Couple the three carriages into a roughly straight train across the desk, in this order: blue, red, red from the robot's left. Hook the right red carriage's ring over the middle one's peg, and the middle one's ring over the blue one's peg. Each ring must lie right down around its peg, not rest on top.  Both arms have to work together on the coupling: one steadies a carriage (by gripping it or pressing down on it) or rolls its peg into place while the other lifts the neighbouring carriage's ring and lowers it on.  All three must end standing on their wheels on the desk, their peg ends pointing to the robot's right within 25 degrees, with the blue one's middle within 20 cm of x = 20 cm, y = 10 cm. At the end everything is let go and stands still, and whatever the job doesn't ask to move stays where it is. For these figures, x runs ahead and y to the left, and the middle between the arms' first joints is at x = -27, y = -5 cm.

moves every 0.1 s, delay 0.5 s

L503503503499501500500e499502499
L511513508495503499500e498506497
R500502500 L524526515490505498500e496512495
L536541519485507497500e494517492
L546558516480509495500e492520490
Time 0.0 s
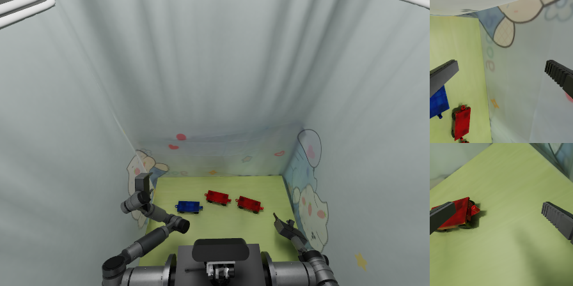C549 R606788347499563578586540469092e603769223 L411733380497567574501426567092e448741325

L553573507475509492500e491522488
L556584493472508490500e491523486
L555587479470506490500e491523484
L551582467470503490500e492521485
L543569462473501491500e493517486
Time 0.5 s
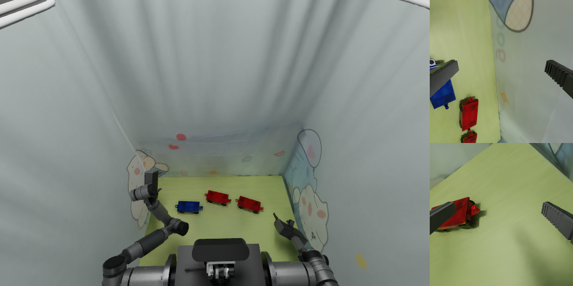C549 R606789347499563577586540469092e603769223 L426750388509581558504441581092e446746322

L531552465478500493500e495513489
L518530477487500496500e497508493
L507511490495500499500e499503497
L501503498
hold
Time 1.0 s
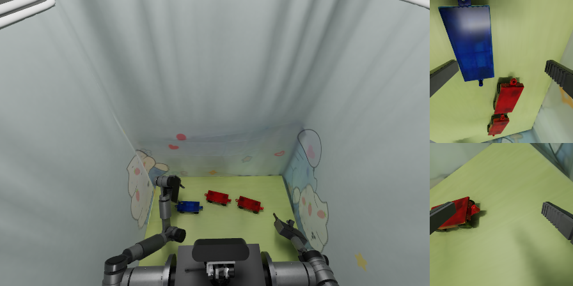C549 R606789347499563577586540469092e603769223 L454791378531595510503488599092e442756316

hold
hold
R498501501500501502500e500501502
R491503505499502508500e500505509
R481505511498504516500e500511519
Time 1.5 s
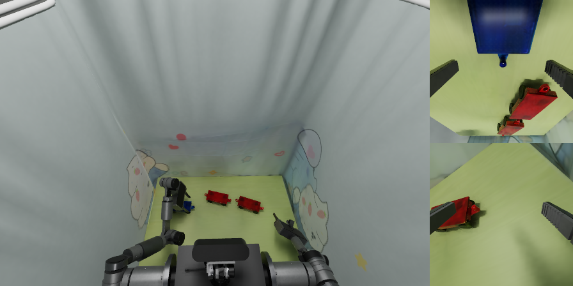C549 R606789347499563577586540469092e603770223 L458799372534594499503500600092e441759313

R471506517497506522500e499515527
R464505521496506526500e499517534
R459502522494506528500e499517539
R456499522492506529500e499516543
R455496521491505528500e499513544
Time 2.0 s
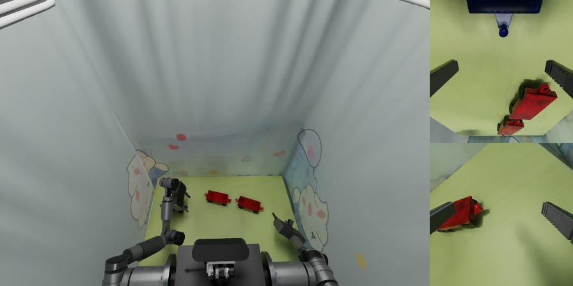C549 R602790349494564576580549465092e603772228 L458799372534594499503500600092e441759313

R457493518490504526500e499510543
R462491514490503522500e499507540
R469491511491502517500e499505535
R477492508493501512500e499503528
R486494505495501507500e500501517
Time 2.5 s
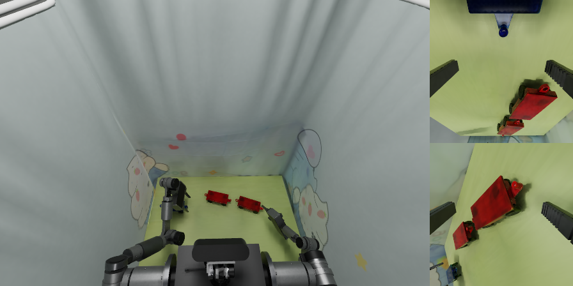C549 R580792359468565569541575448092e602780247 L458799372534594499503500600092e441759313

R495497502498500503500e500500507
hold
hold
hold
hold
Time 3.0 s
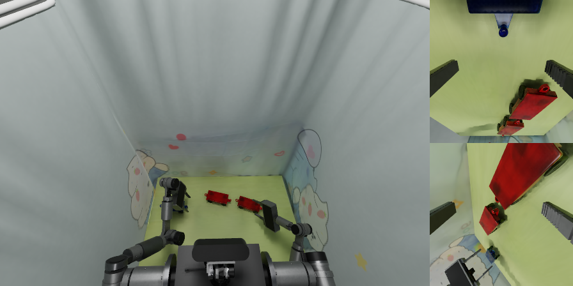C549 R565788364453564560517574435092e602782262 L458799372534594499503500600092e441759313

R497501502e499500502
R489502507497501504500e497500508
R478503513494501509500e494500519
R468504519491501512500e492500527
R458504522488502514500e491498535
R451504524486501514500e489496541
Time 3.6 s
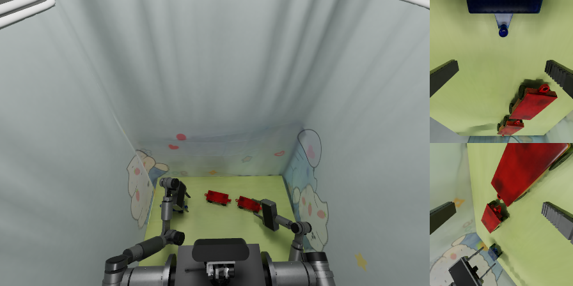C549 R565788364452564559517573434092e601783266 L458799372534594499503500600092e441759313

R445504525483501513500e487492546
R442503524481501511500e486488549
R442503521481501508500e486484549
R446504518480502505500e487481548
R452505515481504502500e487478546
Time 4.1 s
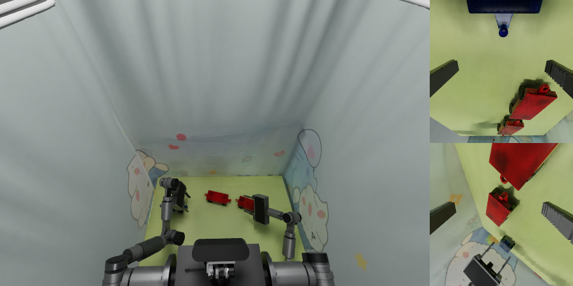C549 R546791373440564548500560420092e597781280 L458799372534594499503500600092e441759313

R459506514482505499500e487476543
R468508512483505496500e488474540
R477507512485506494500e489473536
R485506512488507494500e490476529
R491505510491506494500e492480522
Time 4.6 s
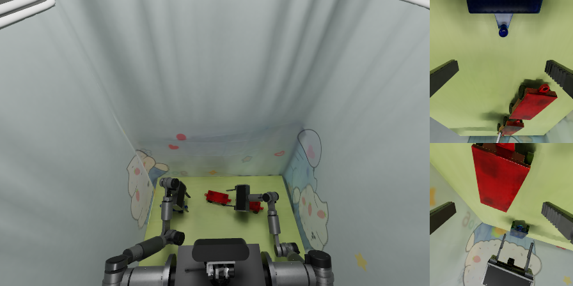C549 R517794382433569526489526404092e589773303 L458799372534594499503500600092e441759313

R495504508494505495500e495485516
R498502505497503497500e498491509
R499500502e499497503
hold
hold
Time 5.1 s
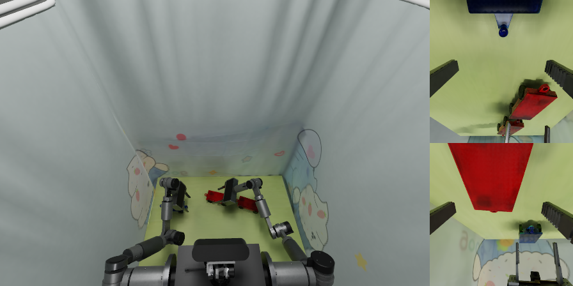C549 R505799388443581513479502402092e584762320 L458799372534594499503500600092e441759313

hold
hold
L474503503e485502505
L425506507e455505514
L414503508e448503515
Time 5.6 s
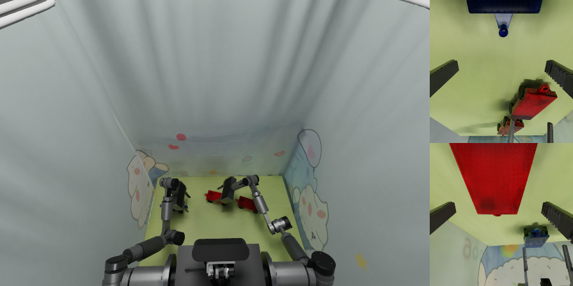C549 R505799389445583513477500403092e583759323 L458799372534594499503500600092e438760314

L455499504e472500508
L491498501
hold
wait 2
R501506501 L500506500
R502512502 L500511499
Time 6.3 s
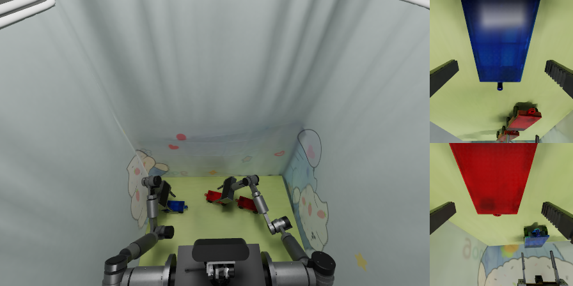C549 R505799389445583513477500403092e583759323 L432801374534594499503500600092e425761317

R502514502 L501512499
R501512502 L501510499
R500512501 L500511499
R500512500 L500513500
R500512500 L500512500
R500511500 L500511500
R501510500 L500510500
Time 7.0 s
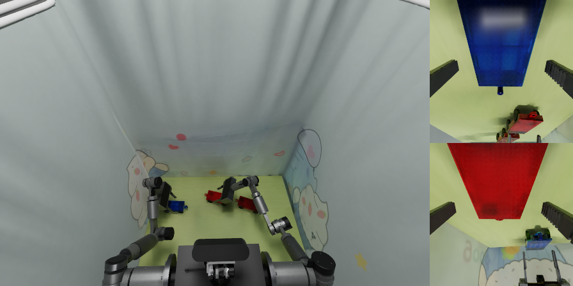C549 R505803390445583513477500403092e583759323 L433804373534594499503500600092e425762315

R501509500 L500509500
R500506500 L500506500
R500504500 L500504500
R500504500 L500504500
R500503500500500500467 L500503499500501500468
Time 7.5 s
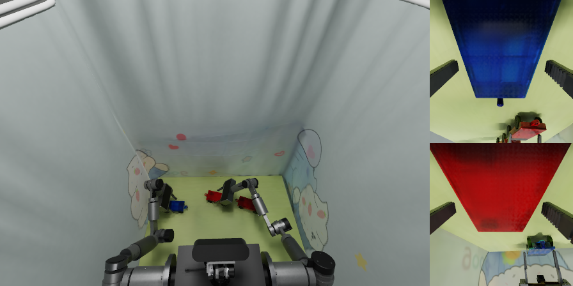C549 R505809390445583513477500403092e583760321 L433810373534594499503500600092e425764313

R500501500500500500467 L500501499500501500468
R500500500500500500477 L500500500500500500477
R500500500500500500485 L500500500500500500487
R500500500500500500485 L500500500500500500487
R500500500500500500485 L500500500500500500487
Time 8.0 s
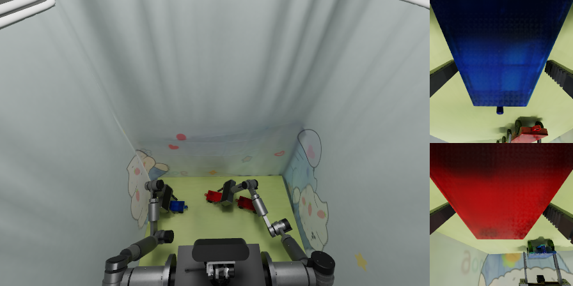C549 R505812390445583513477500403083e583761321 L433813373534594499503500600083e425765312

R500497500500500501490
R500495500501500502490
R499495500
R500495500500500502490
R500495500
R500496500501500502490
R500496500
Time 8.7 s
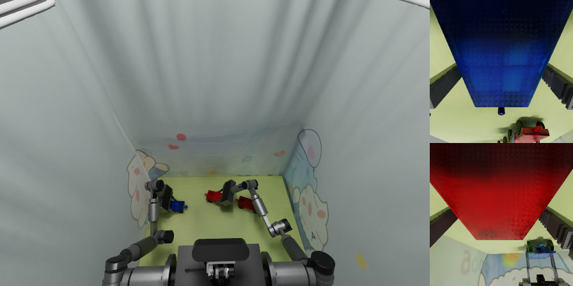C549 R505811390444582513477500403075e583761321 L433813373534594499503500600074e424765312

R500497500
R500497500
R500497500500500501490
R500498500
R500498500500500502490
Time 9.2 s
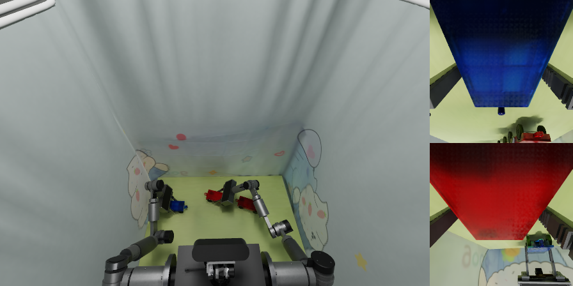C549 R505809390442580514477500403075e584762320 L433813373534594499503500600074e424765312

R500497500
R500497500
R499497500
R500497500501500501490e497502497
R500497500e498503496
